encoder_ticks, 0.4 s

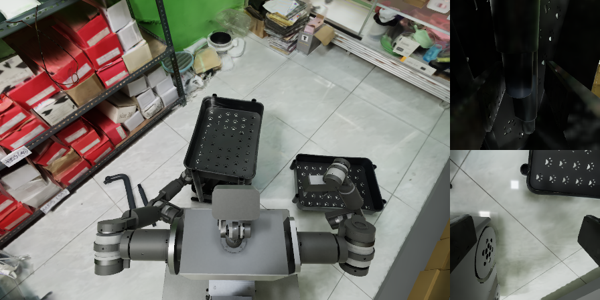R joints 136 -68 61 115 57 -136 -126, 298 -400 328, 1 2 -100, 4 -100 -2, 86. L joints -116 -107 110 -31 -62 34 1, 479 29 65, 29 -76 -59, 21 -55 81, 33. Camera -131 18 1430, 52 1 -86, 2 -100 0
3591,1270,2745,3359,2696,504,610,86,733,830,3302,1698,1344,2439,2059,33

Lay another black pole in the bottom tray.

3591,1270,2745,3359,2696,504,610,86,728,829,3301,1703,1341,2438,2062,39
